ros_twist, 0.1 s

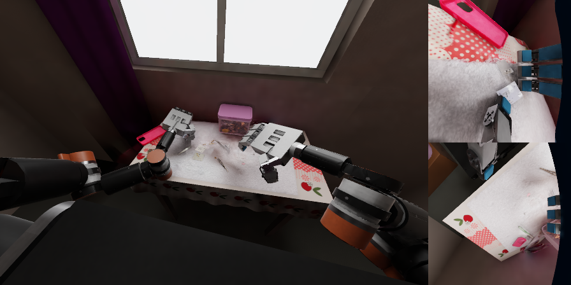R 471 -109 110, 9 -45 -89, -96 -28 4, 141, tips -102 -34 150, -164 -200 127, -134 -218 126, -105 -236 124. L 673 294 11, 13 30 -95, 85 47 26, 35, tips -99 71 132, -100 116 136, -72 130 133, -43 140 126. Base. Head 12 46. Camera 126 13 553, 68 15 -72, 21 -98 0

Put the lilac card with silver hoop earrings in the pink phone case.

right_twist: {linear: {x: 0.000, y: 0.000, z: 0.000}, angular: {x: 0.00, y: 0.00, z: 0.00}}
right_gripper: {position: 0.142}
right_thumb: {thumb_x: 0.000, thumb_y: 0.000, thumb_z: 0.000}
right_index: {index_x: 0.000, index_y: 0.000, index_z: 0.000}
right_middle: {middle_x: 0.000, middle_y: 0.000, middle_z: 0.000}
right_ring: {ring_x: 0.000, ring_y: 0.000, ring_z: 0.000}
left_twist: {linear: {x: 0.001, y: -0.001, z: -0.003}, angular: {x: -0.07, y: 0.05, z: 0.00}}
left_gripper: {position: 0.034}
left_thumb: {thumb_x: 0.000, thumb_y: 0.000, thumb_z: 0.000}
left_index: {index_x: 0.000, index_y: 0.000, index_z: 0.000}
left_middle: {middle_x: 0.000, middle_y: 0.000, middle_z: 0.000}
left_ring: {ring_x: 0.000, ring_y: 0.000, ring_z: 0.000}
cmd_vel: {linear: {x: 0.000, y: 0.000}, angular: {z: 0.00}}
head: {pan: 0.00, tilt: 0.00}
